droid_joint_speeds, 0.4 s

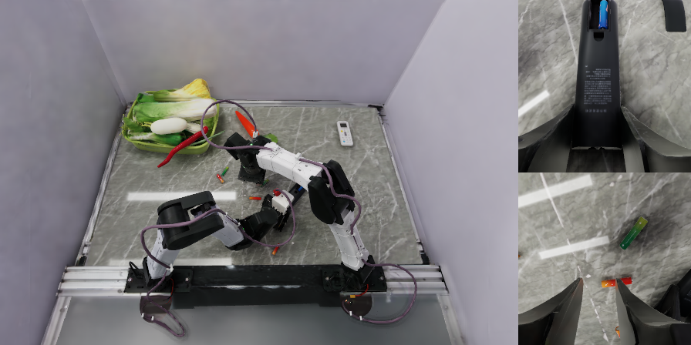R joints 47 126 106 -59 20 59, 334 17 66, 39 -7 -92, -23 -97 -2, 37. L joints -67 116 42 50 -26 -10, 240 -88 18, 73 -59 -34, -63 -78 0, 47. Camera -181 20 953, 52 -3 -85, -1 -100 2

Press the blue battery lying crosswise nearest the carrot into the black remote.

[0.19, 0.27, 0.41, -0.14, -0.05, -0.10, 0.58, 0.00, 0.00, 0.00, 0.00, 0.00, 0.00, 0.98]
